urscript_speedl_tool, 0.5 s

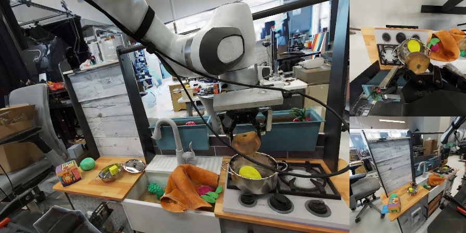R 157 262 446, 6 100 7, -95 3 30, 68. Camera 537, -6 31 95, 98 20 0

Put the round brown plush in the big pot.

speedl(in_tool([0.000, 0.000, 0.001, 0.00, 0.00, 0.00]), a=5)
rq_move(175)
